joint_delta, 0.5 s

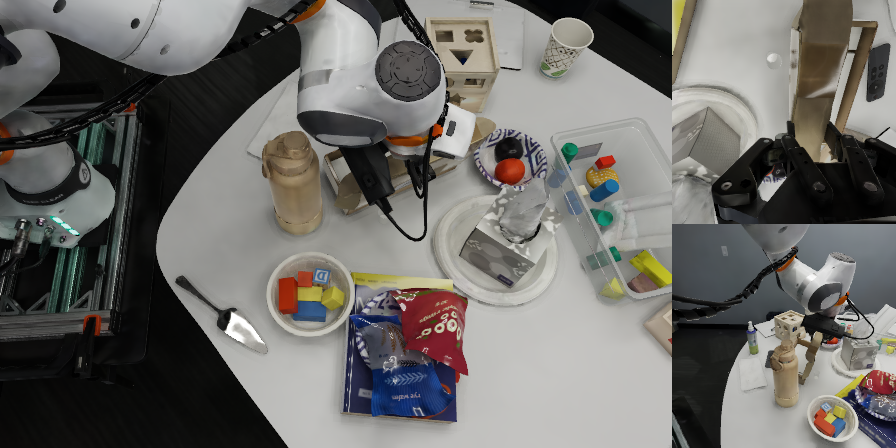R joints -47 25 43 -120 0 146 -31, 620 -9 173, 15 28 -95, -39 90 20, 39. Camera 468 -476 909, 3 43 -90, 100 -6 0

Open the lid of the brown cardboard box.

R460616531620551368429490
